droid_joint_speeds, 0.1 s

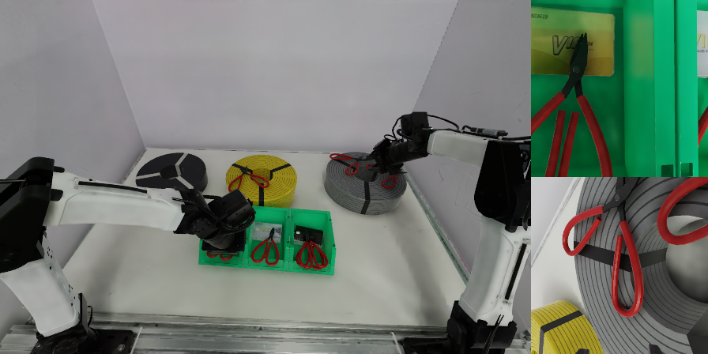R joints 1 115 91 -28 -23 52, 521 -331 143, 57 40 -72, -46 -57 -68, 30. L joints -59 99 64 -34 -15 -54, 232 96 77, 40 -16 -90, -8 -99 14, 17. Camera -170 7 662, 76 1 -65, 2 -100 1

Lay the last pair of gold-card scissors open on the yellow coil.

[0.00, -0.01, 0.00, -0.02, 0.00, 0.00, 0.67, 0.01, 0.02, 0.01, -0.02, 0.02, -0.02, 0.83]
